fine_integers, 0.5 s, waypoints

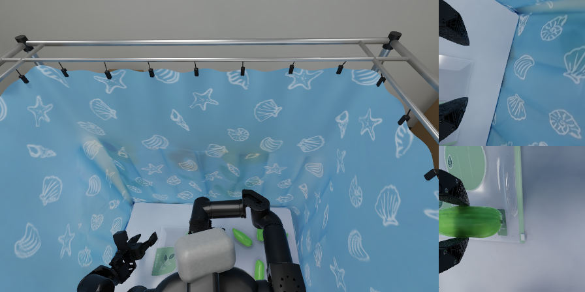R 243 92 98, -33 20 -92, -93 8 35, 47. L 337 318 202, 77 -16 -62, -1 -97 23, 79. Camera -47 -55 1313, 64 -2 -77, -6 -100 -3
24259,9214,9771,19785,-22214,-5684,4688,33653,31789,20246,26496,1235,12385,7898

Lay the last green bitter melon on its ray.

22468,-9468,10219,22876,-18286,-5083,2464,33652,31767,20249,26509,1246,12391,8026
